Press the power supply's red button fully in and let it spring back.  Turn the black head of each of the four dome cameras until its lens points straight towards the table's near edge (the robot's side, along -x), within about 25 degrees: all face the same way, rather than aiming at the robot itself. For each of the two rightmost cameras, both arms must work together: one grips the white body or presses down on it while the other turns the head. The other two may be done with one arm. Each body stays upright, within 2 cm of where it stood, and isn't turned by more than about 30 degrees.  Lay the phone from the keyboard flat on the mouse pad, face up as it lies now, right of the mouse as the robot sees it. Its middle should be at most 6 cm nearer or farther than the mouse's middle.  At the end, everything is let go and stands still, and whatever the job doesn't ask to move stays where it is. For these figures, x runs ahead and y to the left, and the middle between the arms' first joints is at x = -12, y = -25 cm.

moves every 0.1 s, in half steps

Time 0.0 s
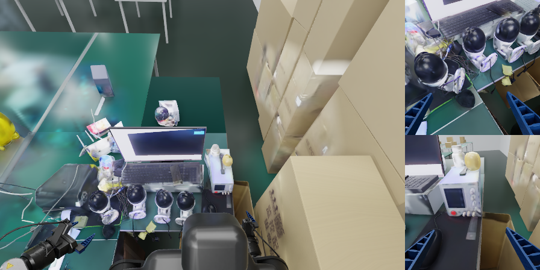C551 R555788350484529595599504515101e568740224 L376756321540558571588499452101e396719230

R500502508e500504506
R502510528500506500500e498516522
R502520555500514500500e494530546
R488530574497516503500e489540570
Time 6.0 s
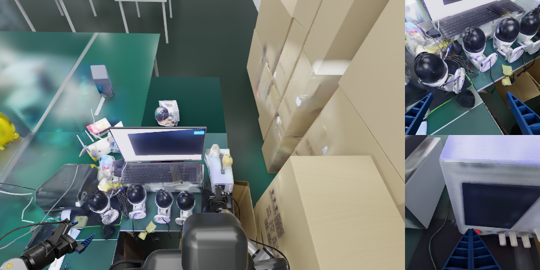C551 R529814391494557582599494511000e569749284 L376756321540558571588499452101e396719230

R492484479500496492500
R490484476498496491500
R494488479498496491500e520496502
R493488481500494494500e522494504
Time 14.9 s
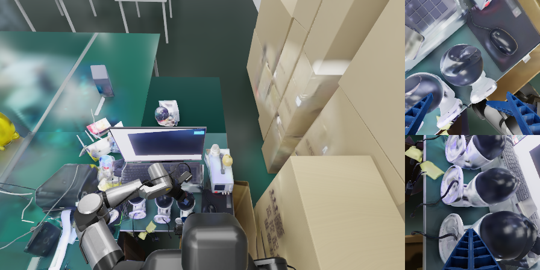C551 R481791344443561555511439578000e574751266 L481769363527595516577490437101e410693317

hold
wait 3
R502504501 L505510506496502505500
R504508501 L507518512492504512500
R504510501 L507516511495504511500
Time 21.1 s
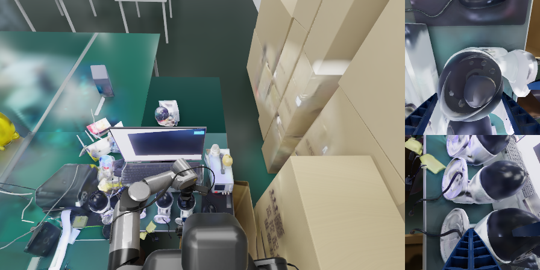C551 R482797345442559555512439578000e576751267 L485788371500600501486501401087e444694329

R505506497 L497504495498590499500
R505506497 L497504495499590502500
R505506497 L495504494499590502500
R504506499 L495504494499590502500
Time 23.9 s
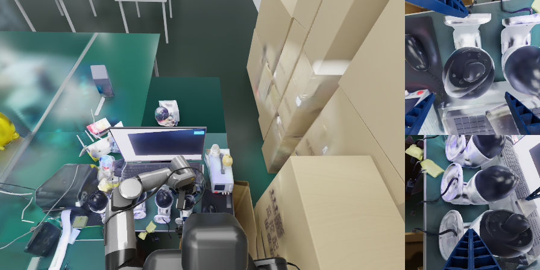C551 R483791344443561555511439579000e577750267 L485778371500600500401500512097e438685329

L500490500
L500490500
L502490499
L502490499
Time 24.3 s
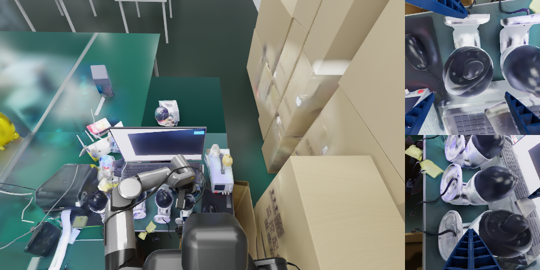C551 R483791344443561555511439579000e577750268 L485776371500600500401500512097e438684329

L502490499
L500490500e502482501
L500490500e504480499
L498494501
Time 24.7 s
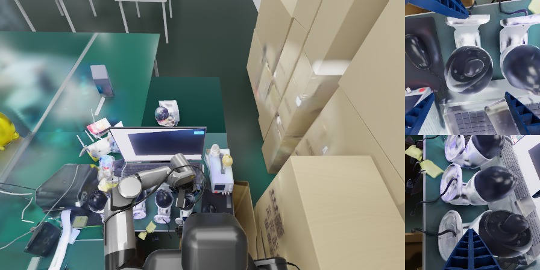C551 R483791344442560555511439579000e577750268 L485775371500600500401500511097e439682329

L500498500500456500500
L501500498500412500500
L502500501500404500500
L501500502500402500500
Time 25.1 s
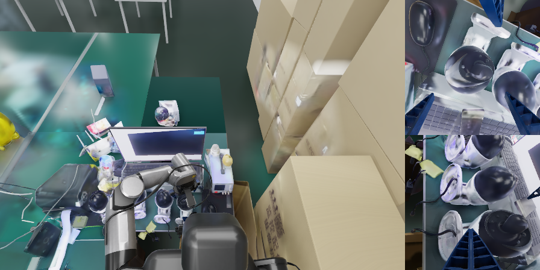C551 R483791344442560555511439579000e577750268 L485774370500600500408500460097e440681329

L501500502500402500500
L500500500500402500500
L500500500500402500500
L499498502502402501500
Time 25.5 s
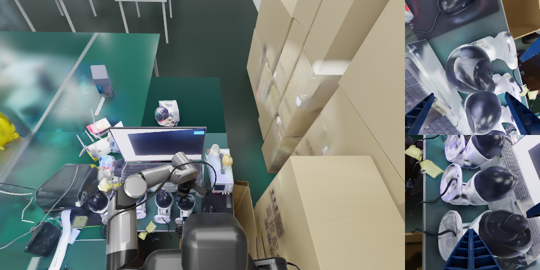C551 R483791344442560555511439579000e577750268 L485774370500600500471500404097e442680330

L501498502502402501500
L501500502500402500500
L499500502500446500500
L499500502500490500500
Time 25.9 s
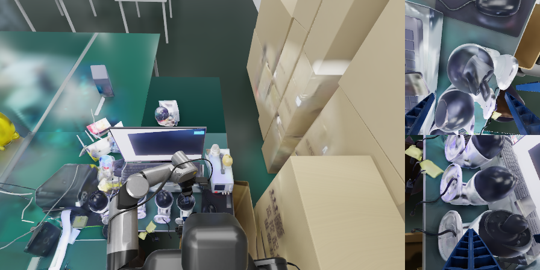C551 R483791344442560555511439579000e577750268 L485774371500600500523500403097e443680330

hold
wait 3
L485502502500490500500e485504500
L445506511499468498500e451514496
L395508517499446498500e416526487
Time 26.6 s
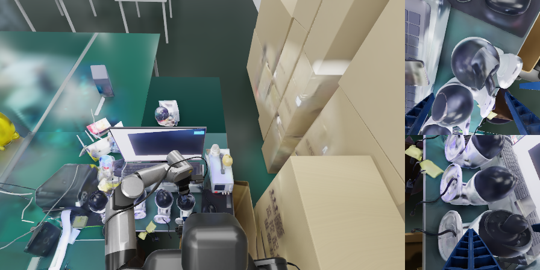C551 R483791344442560555511439579000e577750268 L477775372501600500539500408097e438681329

L361510517498432499500e398530478
L364512509499436502500e408528472
L403508502499458502500e438518477
L463504497500484500500e474506490
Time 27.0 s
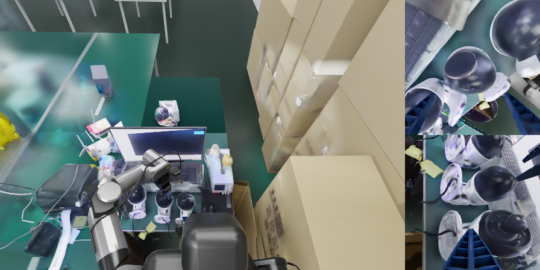C551 R483791344442560555511439579000e577750268 L454776374500600500570500428097e422686325

L496500499
hold
hold
hold
R485502502e491502510
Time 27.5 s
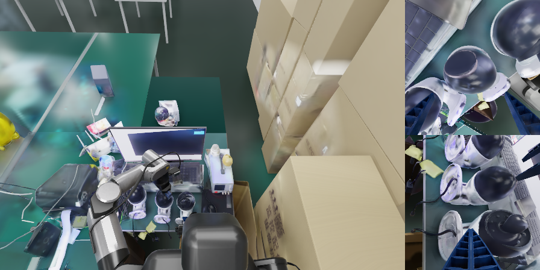C551 R483791345443560555511439578000e576750269 L454776374500600500570500429097e421686324

R448508507497500503500e467504540
R403512509495500503500e440504574
R378506511e420496593
R374496510503494497500e413486595
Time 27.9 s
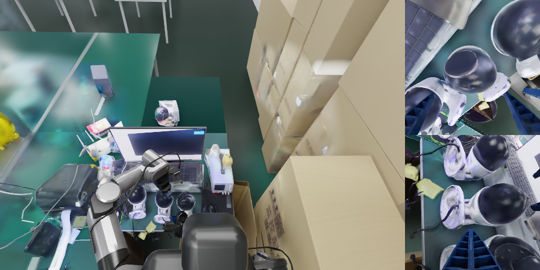C551 R464793347442561554514442580000e566750281 L454776374500600500570500429097e421686324

R397492511507494496500e423480577
R434490510507496496500e450482550
R472496502e477492520
R494500500
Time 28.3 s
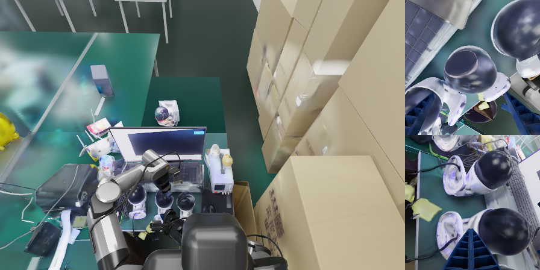C551 R453791348442560555511439579000e556748291 L454776374500600500570500429097e421686324

hold
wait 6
R498506499 L500510500
R499512502 L500518500
R500514500 L499520498
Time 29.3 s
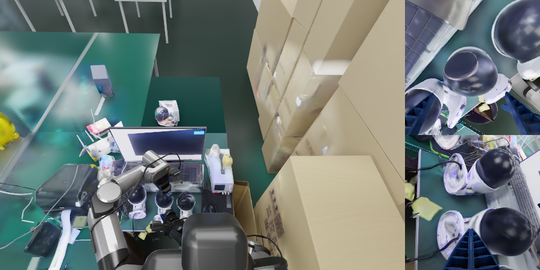C551 R453793348442561555510439579000e556747291 L454778374500600501570500429097e422687325

R500514500 L498516499
R498512499e503492518 L500516500
R500510500e504490520 L500516500
R503508505 L501514498
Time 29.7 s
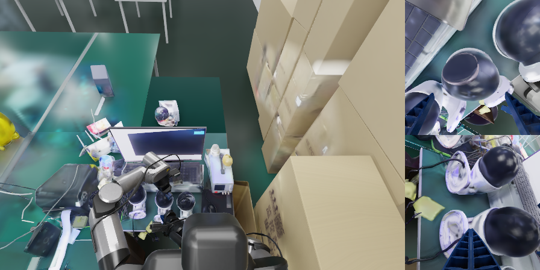C551 R453795348442561554511439579000e556747293 L454781375500600501570500429097e422688325

R503508505 L499514498
R501508502 L498512499e508496502
R501506502 L498512499e507496504
R500504500e501492517 L499508502
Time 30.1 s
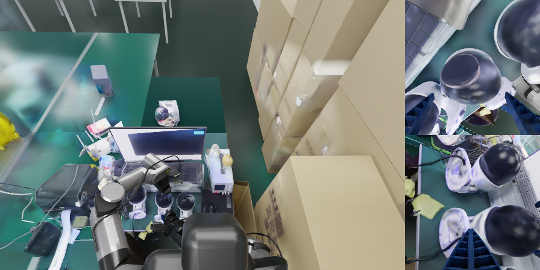C551 R453797348442561555511440579000e556747293 L454783375500600501570501429097e423688325

R500504500e502490520 L502508501
R503504505 L501510498
R503506505 L501510498
R501504502 L501510498
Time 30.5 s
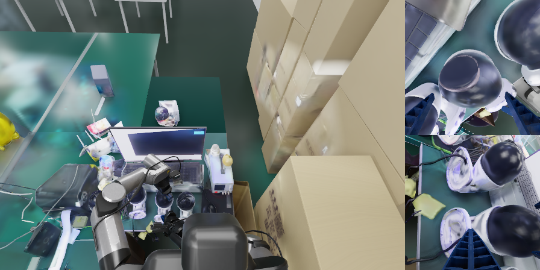C551 R453798349442561555511439579000e556746295 L454785374500600501570500429097e424689325

R499504502 L500510500
R500504500 L498512499
R500506500e502492515 L498510499
R502506499e501490517 L501510498
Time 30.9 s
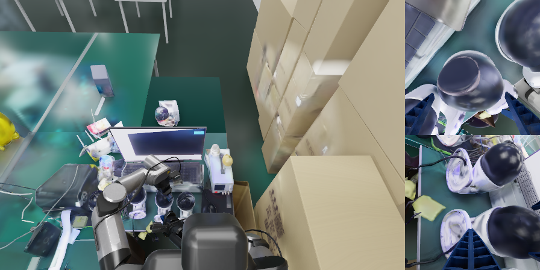C551 R452798348442560555511439579000e556745296 L454786375500600501570500429097e424690325

R504508501 L500508500
R506508502 L500506500
R506508502
R506508500
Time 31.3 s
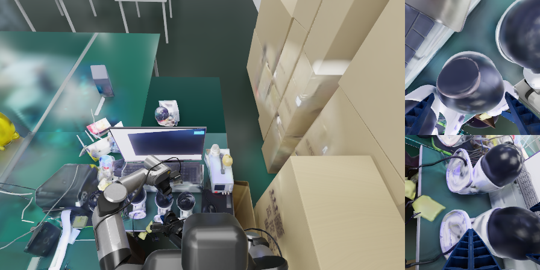C551 R452798349442560555511439578000e556744297 L454787375500600500570500429097e424690325

R506508500
R506508500
R506506500
R506506500
R506506500
R506506500
R506506500
R506506500
R506506500
R506506500
R506506500 L501500498500502500494
R506506500 L501500498500502500494
R506506500 L498500499500500500488
R506506500 L498500501500500500488
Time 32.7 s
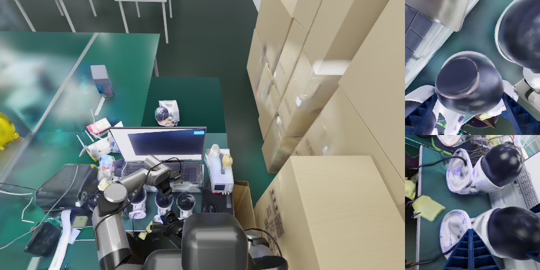C551 R452798349442560555511439578000e556744297 L454787374500600500570500428089e424691325

R506506500 L498500499500500500488
R506506500 L498500499500500500494
R506506500 L498500501500500500494
R506506500 L498500501500544500494
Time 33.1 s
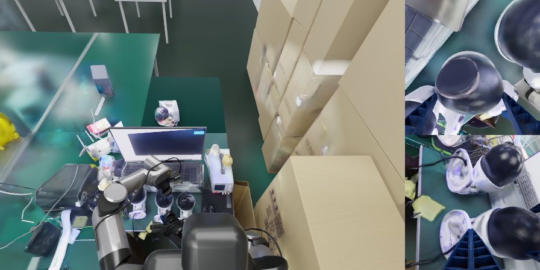C551 R452798349442560555511439578000e556744297 L454787374500600500564500423089e424691325

R506506500 L498500499500590500504
R506506500 L500500500500602500500
R506506500 L499500502500600500500
R506506500 L499500502502600501500
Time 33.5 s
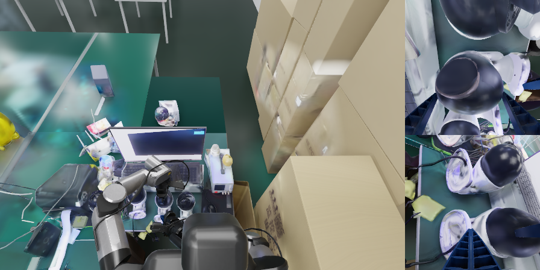C551 R452798349442560555511439578000e556744297 L454787374500600499493499400089e424691325

R506508500 L499500502502600501500
R506506500e502492513 L499500504502600501500
R506506500e502492515 L501500504501602498500
R504506499 L501500504501602498500
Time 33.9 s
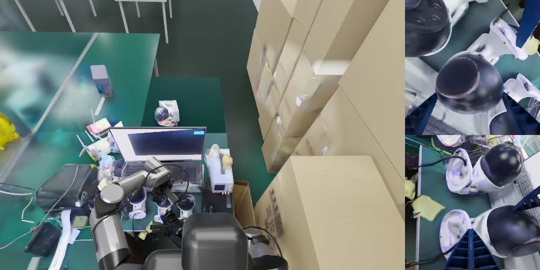C551 R452798349442560555511439578000e556743299 L454787374500600499431499428089e422691325

R504508499 L501500504502600499500
R504506499 L503500505502600499500
R504506499 L503500505502600499500
R504506499 L505500506502600499500
